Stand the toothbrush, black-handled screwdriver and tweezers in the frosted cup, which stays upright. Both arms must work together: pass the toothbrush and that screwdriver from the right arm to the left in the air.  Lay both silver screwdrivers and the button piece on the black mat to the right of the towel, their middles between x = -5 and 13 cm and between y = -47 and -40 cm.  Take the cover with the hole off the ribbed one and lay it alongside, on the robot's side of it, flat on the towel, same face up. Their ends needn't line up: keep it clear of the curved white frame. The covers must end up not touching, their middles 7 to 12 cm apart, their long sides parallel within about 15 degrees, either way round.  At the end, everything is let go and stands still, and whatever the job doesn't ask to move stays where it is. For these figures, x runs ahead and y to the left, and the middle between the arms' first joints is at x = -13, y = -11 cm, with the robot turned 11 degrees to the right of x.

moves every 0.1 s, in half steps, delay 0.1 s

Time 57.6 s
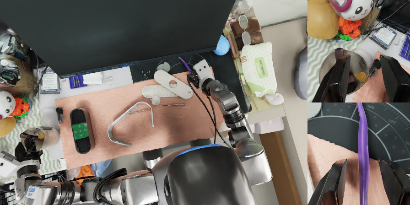C585 R540685298461572558583501556029e575651233 L397642233451551571574481565034e454637193

R499498498498500501480
R497496499498500501490
R498496501500500500490
R498498501501500502490
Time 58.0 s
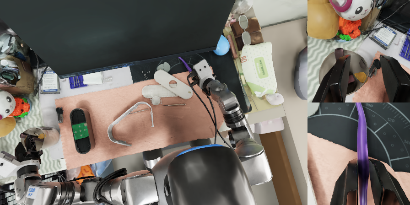C585 R541685297461572557583500556011e575651234 L397642233451551571574481565034e454637193

hold
hold
R498488501
R498478501
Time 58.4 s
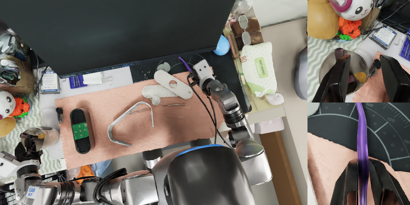C585 R541685297461573557583501556011e575650234 L397642233451551571574481565034e454637193

R498454501
R498434504
R508422490507492507490
R518424473509486513490
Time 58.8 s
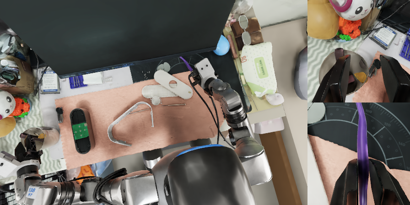C585 R542677296461573555583502556011e577650234 L397642233451551571574481565034e454637193

R519436468510482515490
R512446472511484516490
R504464488510490510490
R497474502508494509490
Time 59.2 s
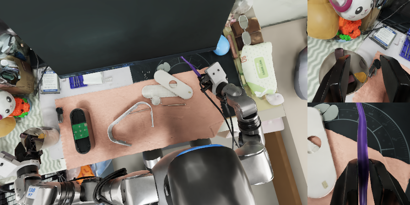C585 R546670289451569553577506563011e583648231 L397642233451551571574481565034e454637193

R496484508505498504490
R498488508507498503490
R497490507
R497490507
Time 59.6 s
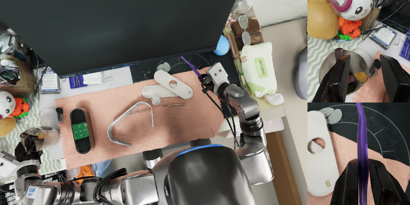C585 R545668290449567554577506564011e584647230 L397642233451551571574481565034e454637193

R498494504
R499494503
R499496503
hold
